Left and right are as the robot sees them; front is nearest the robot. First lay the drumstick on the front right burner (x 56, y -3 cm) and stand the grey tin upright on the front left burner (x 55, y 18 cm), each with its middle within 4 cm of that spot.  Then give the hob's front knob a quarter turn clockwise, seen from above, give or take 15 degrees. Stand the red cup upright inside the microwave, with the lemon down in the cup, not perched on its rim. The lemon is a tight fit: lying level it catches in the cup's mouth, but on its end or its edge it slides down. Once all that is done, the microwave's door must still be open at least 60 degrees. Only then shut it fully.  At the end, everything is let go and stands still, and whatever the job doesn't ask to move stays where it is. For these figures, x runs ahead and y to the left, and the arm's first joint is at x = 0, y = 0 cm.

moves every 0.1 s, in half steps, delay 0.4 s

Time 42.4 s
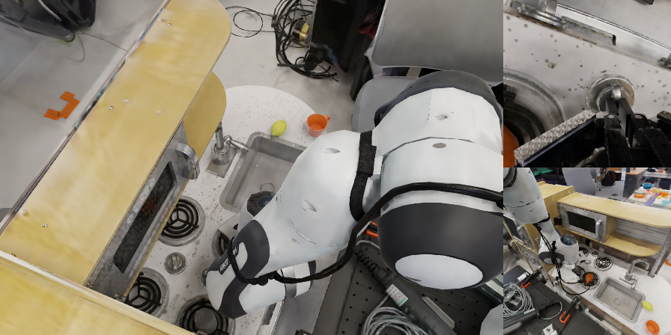C560 R498756319493598484496483402008e545593304

R497498495501498502512
R487496495
R482494496
R482494496
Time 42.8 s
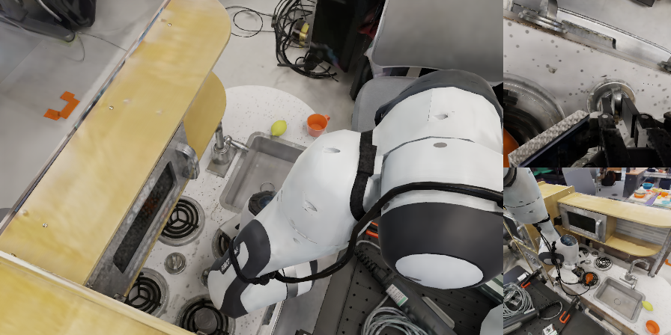C560 R500756319494598483495483402022e545593304

R484496498
R487496501
R491500504
R497500505
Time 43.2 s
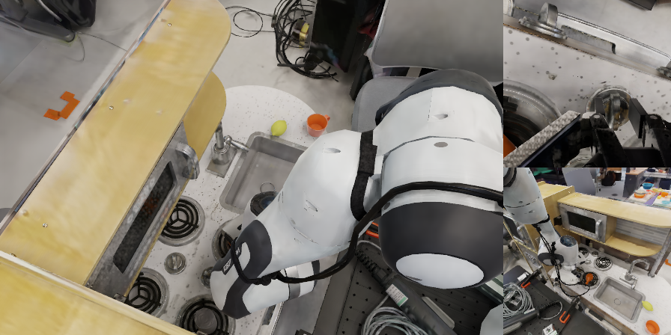C560 R500756318494598483496483402030e545593304

R499502506
R499480506502506500520
R495456505505510503520
R490416506507514504517
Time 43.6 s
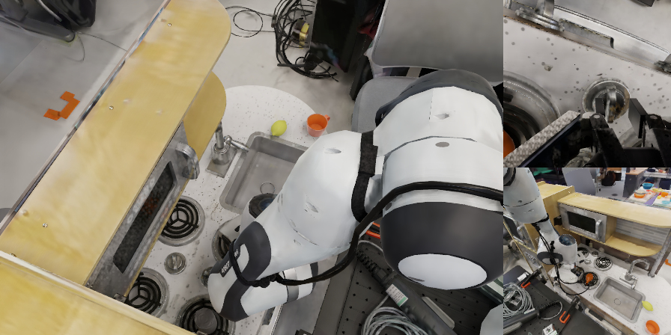C560 R499756318493598484497484401030e546593304

R493380504507516504507
R498354510507518504500
R503340515507520504500
R507338524508520502500
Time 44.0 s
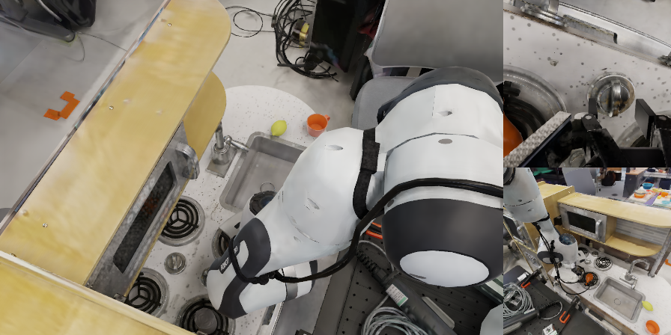C560 R497753320491598486495485401046e547591304

R511342531504520501500
R514348538504518499500
R513356542502518499500
R512360544502518499500
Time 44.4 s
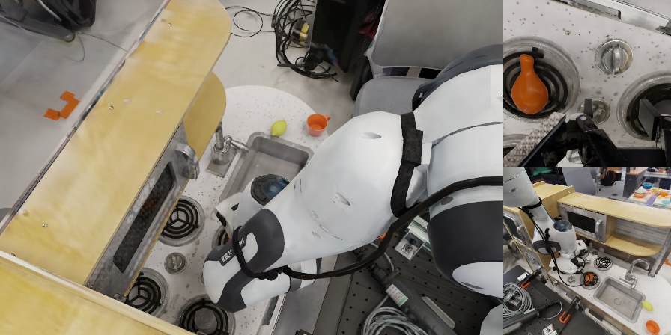C560 R493735324485599492487490401050e552578298

R512362544502518500500
R510362545504518501500
R508364543504518501500
R504366544504518501500
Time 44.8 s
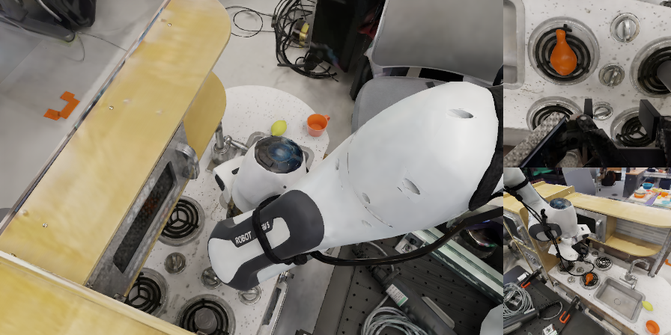C560 R491713333481598499479495402050e563565291

R498368543502518500500
R485390540502516500500
R469410538500514498500
R453440532501510496500
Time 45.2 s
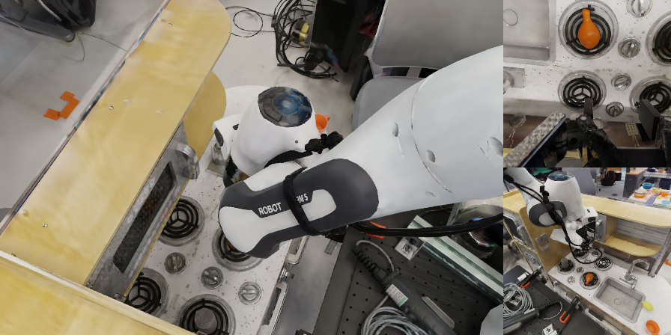C560 R489693344478597505470498404050e573557289

R446466528499506494500
R447484525502504492500
R462500522502502490500
R466508521502504490500e458522505
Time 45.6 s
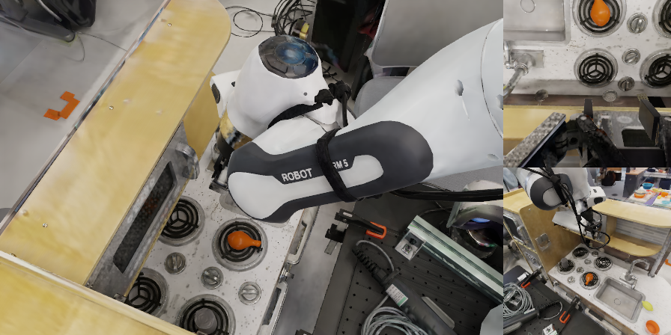C560 R486676351474596508464498407050e581552289

R469512517502504490500
R469510517500504492500
R472508516500502492500
R474508514500502492500
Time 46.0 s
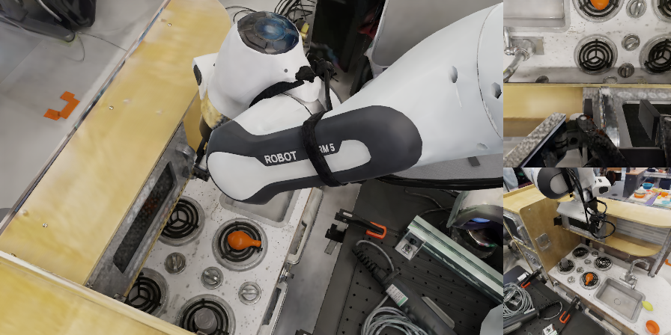C560 R480672354474596508463498407050e580553289

R474508513500502492500
R475508511500502492500
R475508509500502492500
R480510506499502494500
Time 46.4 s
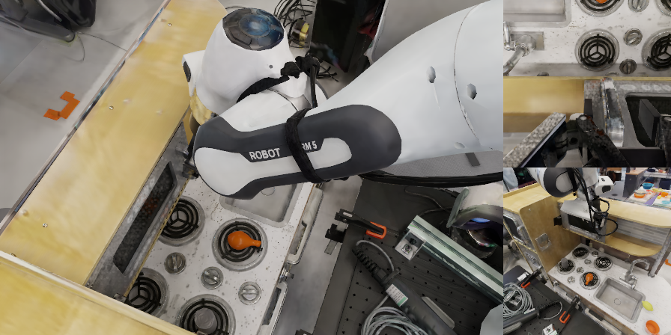C560 R476672356474596508463498407050e577555290

R487510503499504494500
R491510502499504494500
R492510500499504494500
R492508498499504494500
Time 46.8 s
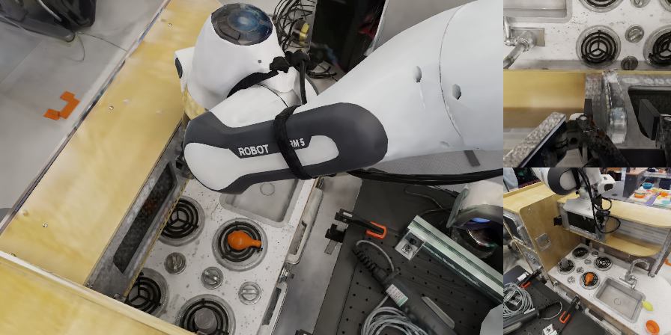C560 R473671357475596509463499407050e575556290

R494508499499504494500
R494508501499502494500
R496506501
R500504502
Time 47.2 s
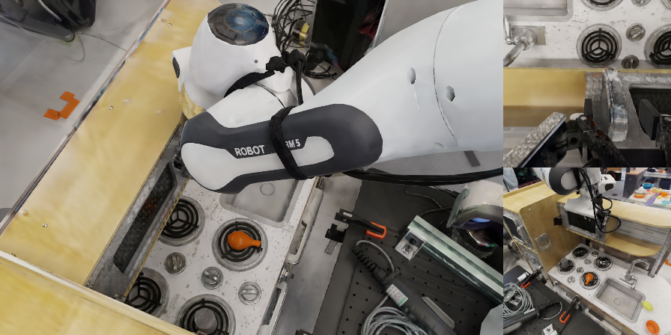C560 R473672358475596509463499407050e574556291

hold
R503498503
R504496501
R504496501
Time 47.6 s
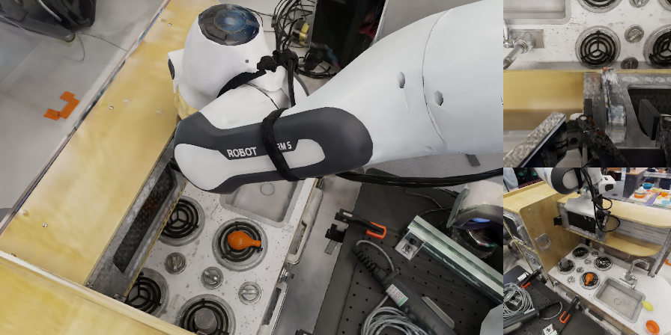C560 R472673357477597508462499408050e572557290

R504498501
R504498499
R504498499
R504498499
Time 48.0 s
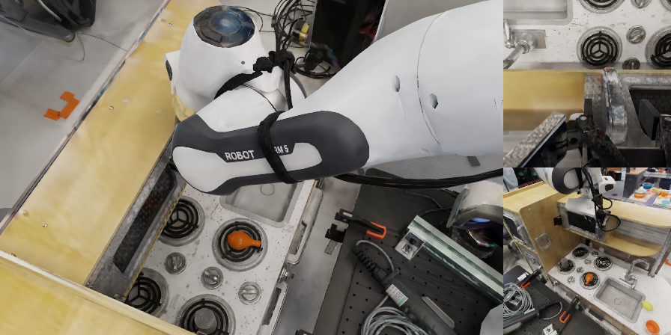C560 R472673358478597509462500407050e571558290

R504498499
R502498499
R503498497
R503498497
R503498497500500500460
R503498497500500500460
R503498497500500500460
R503498497500500502463
R503498497500500502473
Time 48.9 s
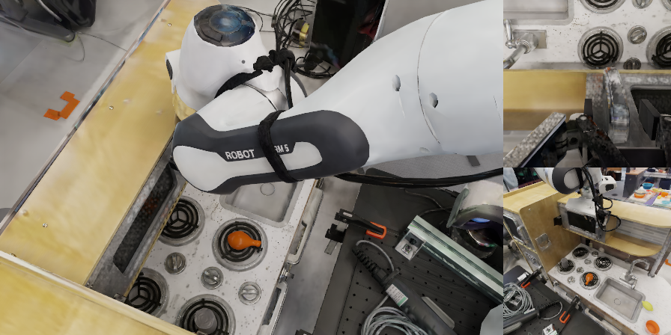C560 R472673358478597509462500408048e571558290

R502498499500500502477
R502498499500500502477
R502498499500500502477
hold
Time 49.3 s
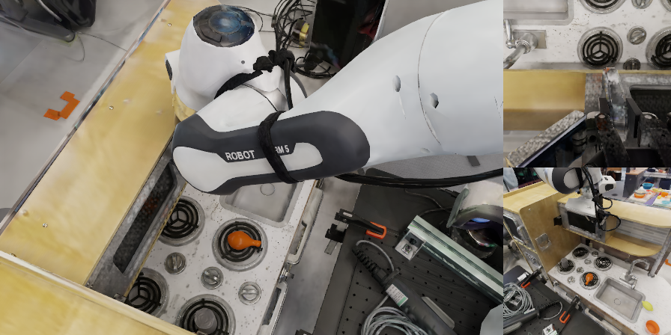C560 R472673358478597509462500407022e572558290

hold
hold
hold
R512498493502508500490
R528498484502516500490
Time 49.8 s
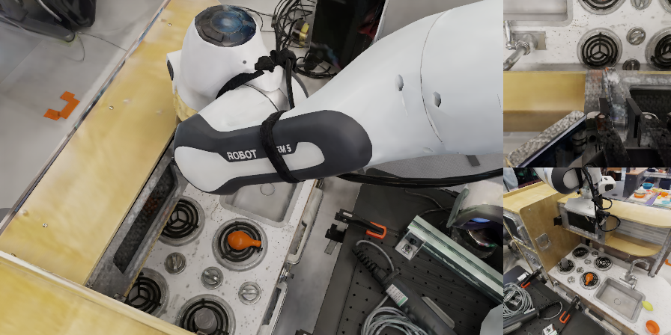C560 R472673357478597508462499408022e572558290

R551498467502528500490
R569498452502536500490
R567498452502536500490
R567498444501538502490
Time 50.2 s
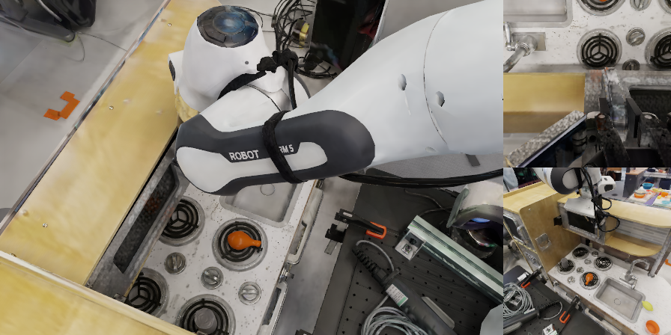C560 R473673357478597509461499408022e573557290

R568498438501540502490
R559496442501536502490
R558496436500538502490
R555496431500538502490
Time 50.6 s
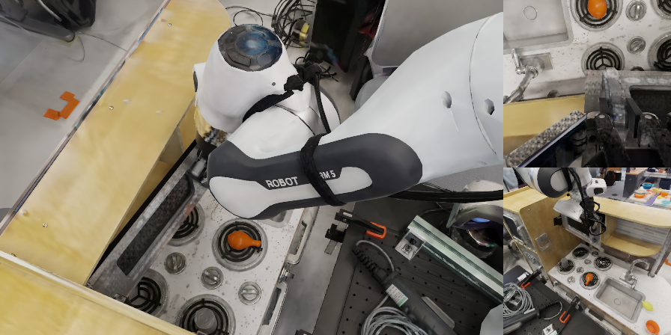C560 R482673351480597512447500415022e580553287

R548496435500536502490
R545496428500538502490
R545496420500540502490
R543496424498538501490
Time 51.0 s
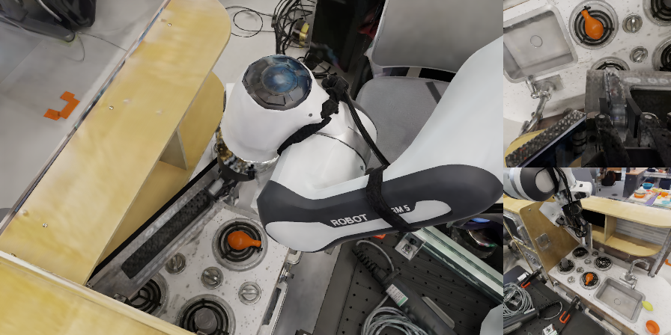C560 R492673342483597517432501427022e590548287

R538496416498540501490
R535496412498542500490
R529496419500540500490
R523496417502540500490
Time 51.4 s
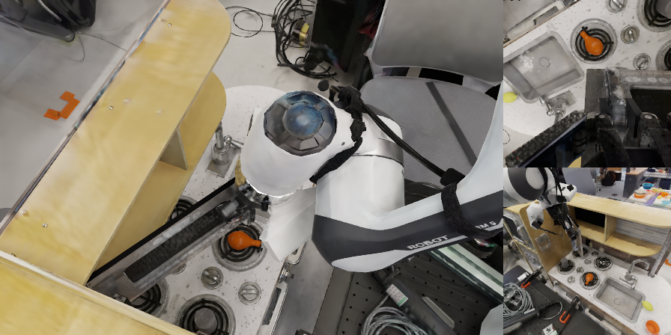C560 R499673332485597520420501440022e601546292

R520494416504540501490
R513494425504536501490
R510494422504538499490
R505494425504538499490
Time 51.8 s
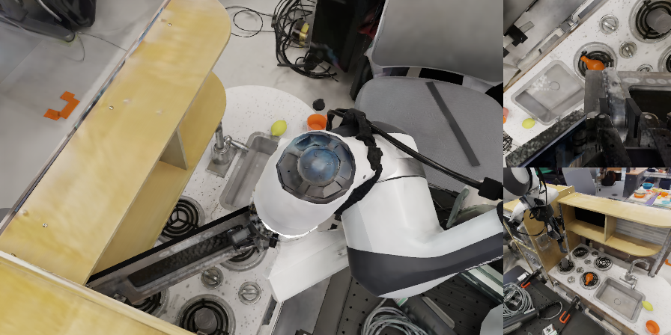C560 R505673320489597520410499456022e608545296

R502494429504536499490
R499494451502528499490
R495494458503526497490
R494494466503524497490
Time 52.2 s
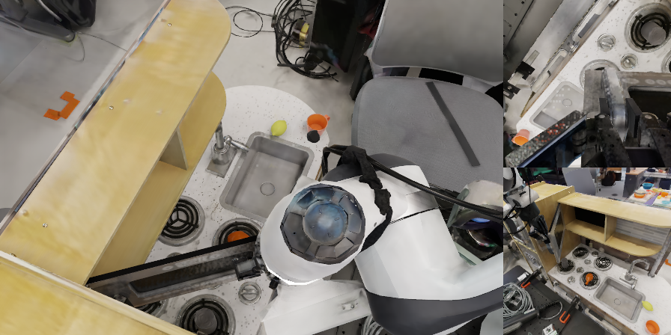C560 R508673307493597522404499473022e611544295

R493494468503524495490
R492494473503522495490
R493494478503520495490
R492494482503520495490
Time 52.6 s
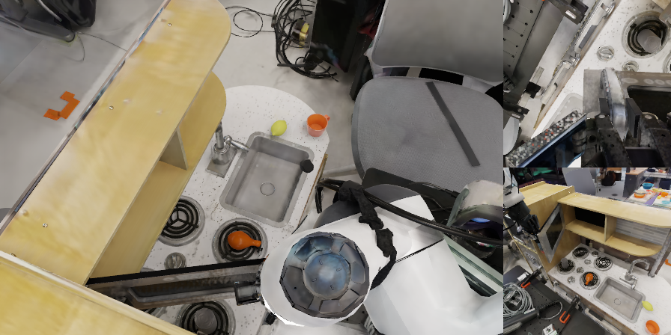C560 R509673298494597523401497484022e610544294

R492494484504518493490
R493494484504518493490
R493494484506518493490
R494494490506516493490
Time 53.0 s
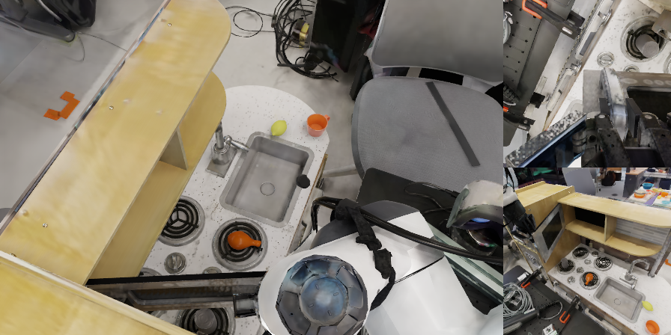C560 R509673293495597522400497491022e609544292

R493494494506514493490
R494494501506512493490
R495494503504510493490
R495494505504510493490
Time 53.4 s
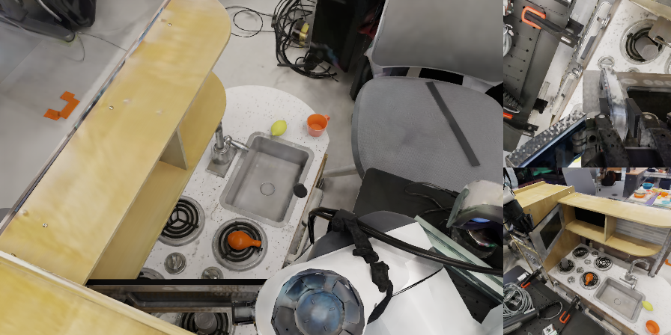C560 R509673290496597522400497495022e608544291

R495494505504510493490
R495494505506510493490
R494494507505508495490
R494496507502506499490
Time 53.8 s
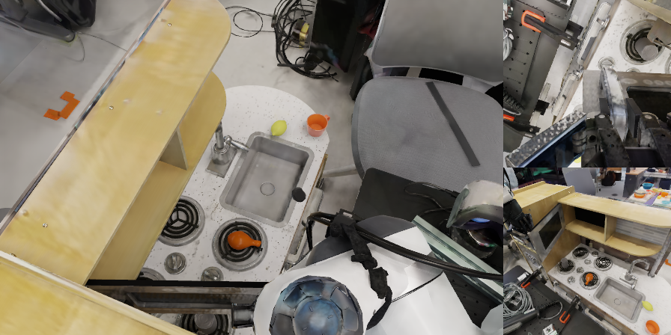C560 R509673289496597522400497496022e608544291

R494496507
R494496509
R494496509
R494496507
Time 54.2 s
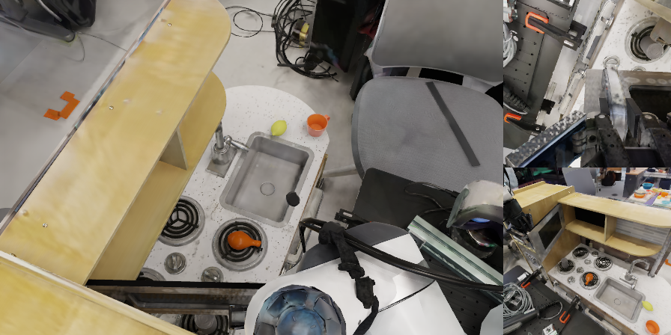C560 R509673289500597524400500500022e606544289

R494496507
R494496507
R492496506
R493496504
R493496503
R493496503
R492496500
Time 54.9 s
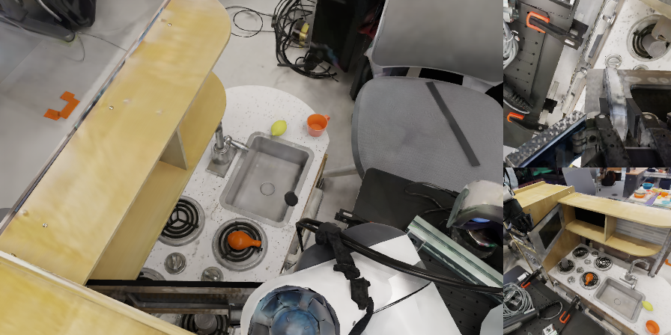C560 R509673289501597524400501501022e606544289

R492496500
R492496500
R492496498500498502525
R492496498500498502525
R492496498500498502525
R501502496500496500517
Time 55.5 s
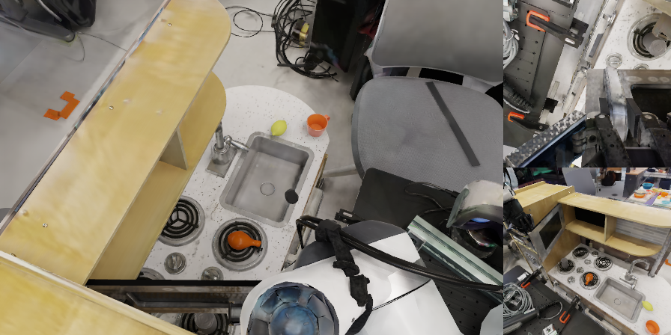C560 R509673290501597524400501502022e606544289

R510510492500494498508
R516514492500494498500
R516514492500494498500
R512512491
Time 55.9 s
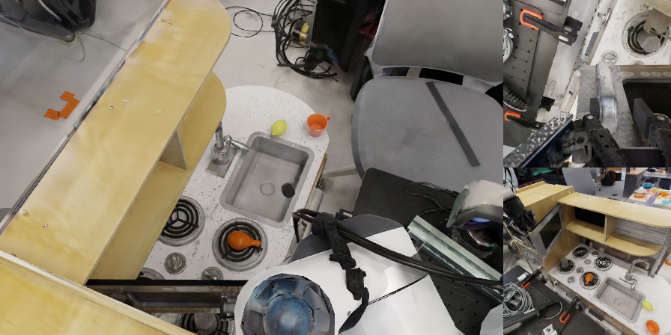C560 R506671291500597524400499503044e606544289

R508508494
R501502496
hold
hold
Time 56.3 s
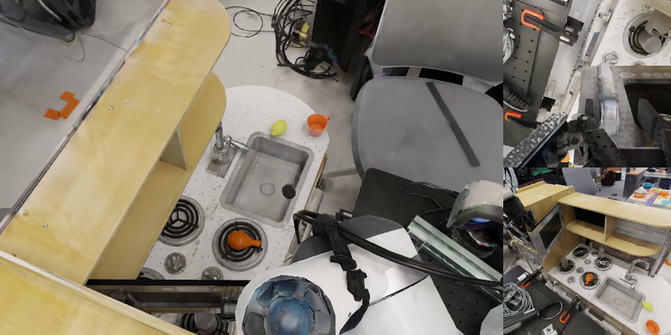C560 R507672290501597524400500502048e606544289

R499480498
R502462499
R505428495
R512398494
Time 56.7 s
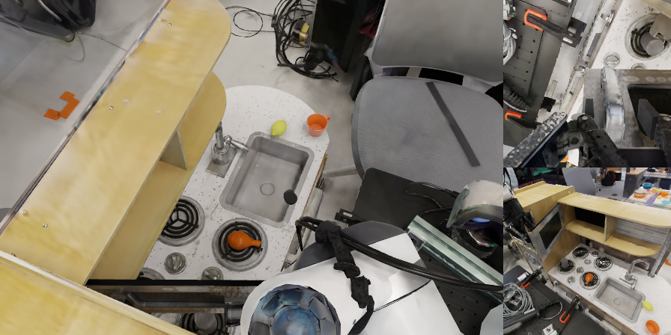C560 R508673290500597525400500501048e606544289

R517374506
R521362517
R527388550500502498516
R533420571501502496516
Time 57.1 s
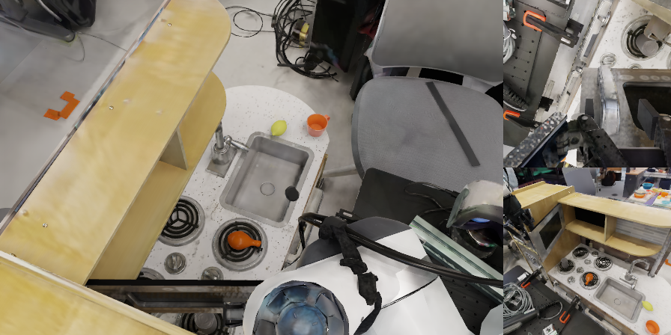C560 R508668288499597524400499500048e609544291

R533450580501502496513
R527474560
R525488549
R523496542501502494500
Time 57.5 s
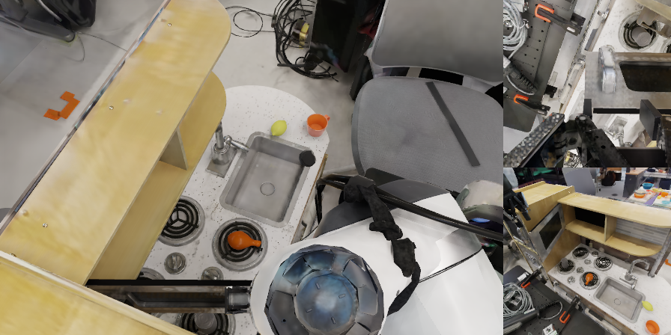C560 R509651291498597524400498499056e619545298

R521498542501502494500
R520498539501502494500
R518498535
R519498531
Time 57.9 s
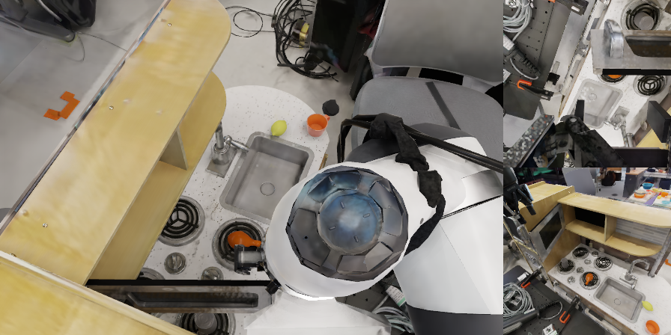C560 R512646299497597524400497500064e626546302

R518498529
R518498527
R516498526
R515498524
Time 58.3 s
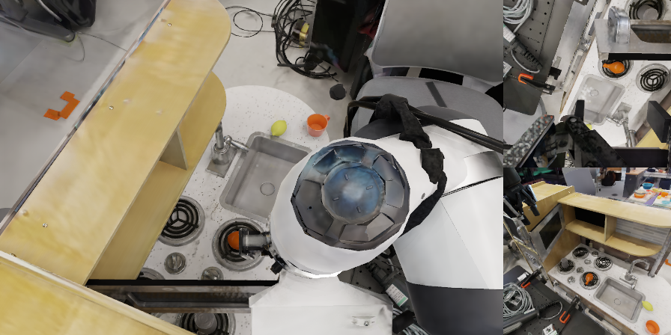C560 R513646304498597524400498500064e628546302

R514498520
R513498513
R512498511
R512498509
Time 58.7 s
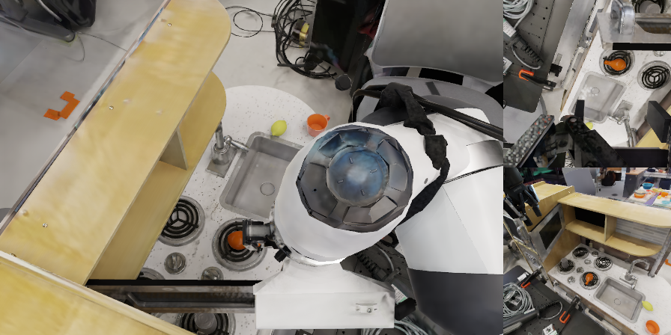C560 R514646307498597524400498500064e629547303

R510498509
R510500509
R508498508
R504498507
R501498504
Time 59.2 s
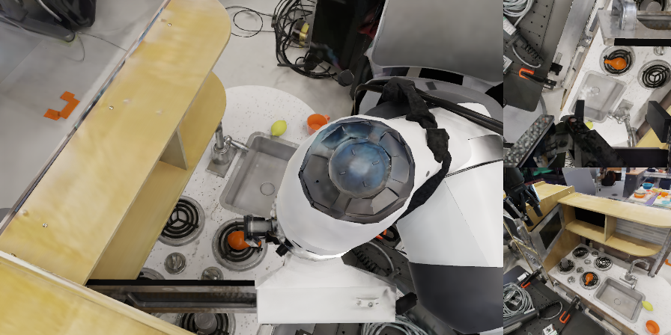C560 R515646308498597524400498500064e630547303

hold
R498498501
R496498499
R496498499
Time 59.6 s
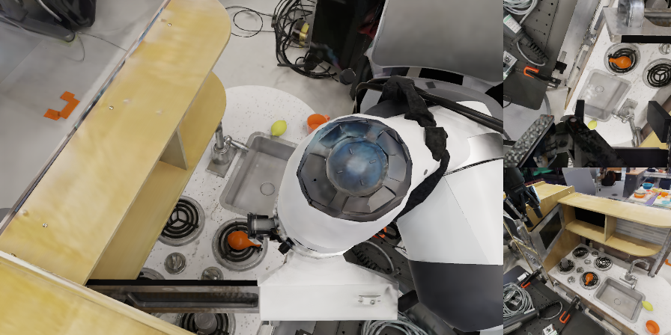C560 R516646309500597524400500500064e630547303

hold
hold
hold
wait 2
R500502500e495498497
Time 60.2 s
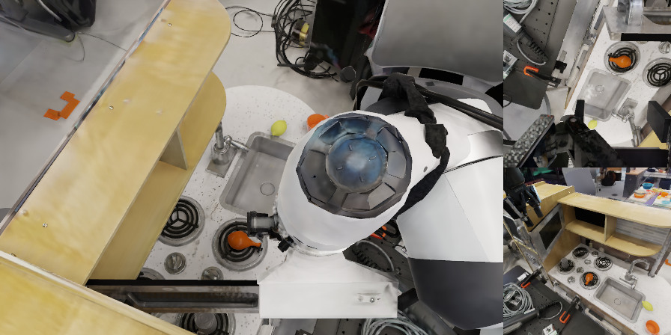C560 R516646309500597524400500500064e630547303

R500508502499502498500e489496493
R501516506494506492500e478494487
R500526510490508489500e464490477
R498536516483512484500e448486469
R495544523480516481500e431484459
R489552528478518480500e414484453
R486560536476522480500e399486450
R478568542474524481500e385492448
R471574553471528485500e370498449
